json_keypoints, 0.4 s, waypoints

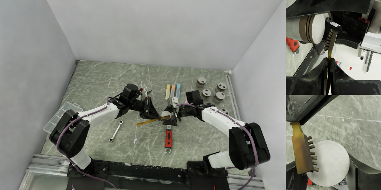R 244 -91 106, -2 93 -36, 100 2 0, 56. L 220 -54 168, -9 -94 -34, -5 -33 94, 6. Camera -109 26 901, 53 0 -85, -1 -100 0
{"right": {"points": [245.5, -203.4, 149.5, 205.9, -92.2, 106.1, 281.4, -90.8, 106.4]}, "left": {"points": [231.0, 58.2, 208.8, 219.5, -58.6, 180.8, 220.8, -49.9, 156.1]}}

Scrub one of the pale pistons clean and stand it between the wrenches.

{"right": {"points": [245.5, -203.1, 149.7, 226.1, -91.4, 106.9, 260.5, -90.6, 107.1]}, "left": {"points": [252.0, 100.9, 205.3, 238.4, -16.4, 181.7, 236.3, -10.7, 162.7]}}
